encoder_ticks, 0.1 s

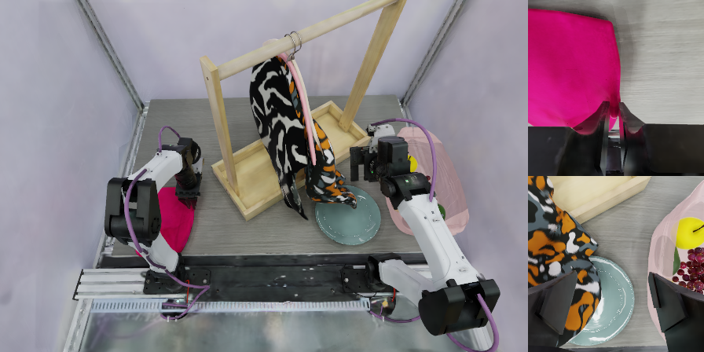R joints 8 58 54 -35 9 -1, 295 -287 199, 78 -4 -62, 4 -99 12, 86. L joints -6 96 62 -55 -1 -3, 249 281 43, 0 1 -100, -5 -100 -1, 9. Camera -168 19 947, 50 1 -87, 0 -100 -2
2141,2706,2658,1650,2151,2035,86,1983,3145,2753,1417,2037,2011,9

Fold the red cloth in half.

2141,2706,2658,1650,2151,2035,86,1988,3124,2777,1399,2038,2017,0
